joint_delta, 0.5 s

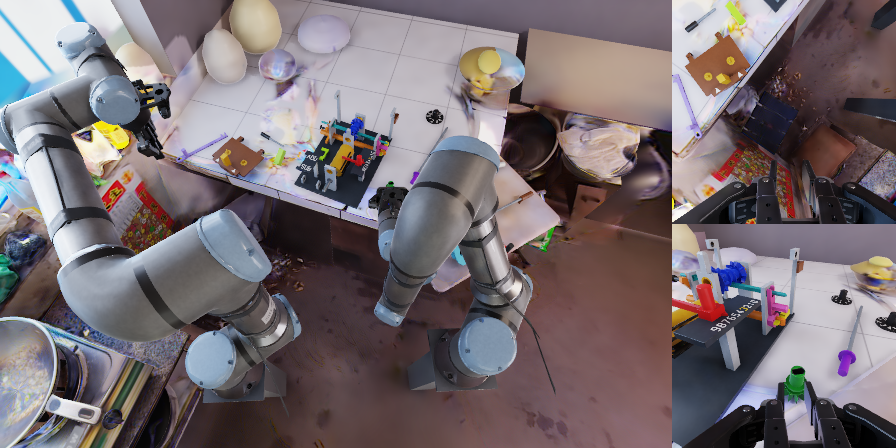R joints -34 -122 -148 38 39 41, 510 -162 71, 86 -11 -49, -10 -99 5, 23. L joints -58 -90 -87 -92 90 107, 490 459 350, 0 0 -100, -97 -26 0, 28. Camera -122 18 1068, 47 0 -89, -4 -100 -2

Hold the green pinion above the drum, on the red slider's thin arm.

R494506496495503533501 L500500500500500500499
